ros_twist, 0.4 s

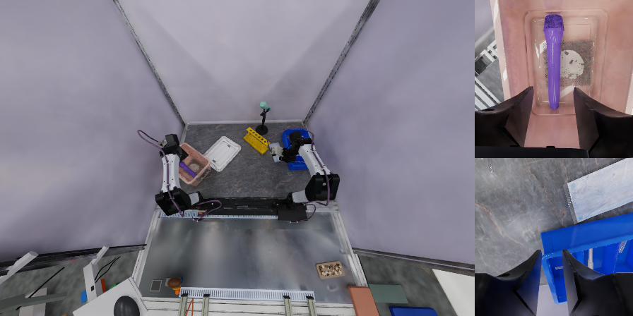R 273 -287 144, 17 23 -96, 98 -13 14, 27. L 247 423 199, 35 45 -82, 78 -63 -1, 50. Camera -164 12 955, 49 4 -87, 1 -100 -4

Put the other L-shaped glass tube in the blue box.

right_twist: {linear: {x: -0.039, y: 0.105, z: -0.007}, angular: {x: 0.00, y: 0.07, z: -0.04}}
right_gripper: {position: 0.028}
left_twist: {linear: {x: 0.000, y: 0.000, z: 0.000}, angular: {x: 0.00, y: 0.00, z: 0.00}}
left_gripper: {position: 0.050}
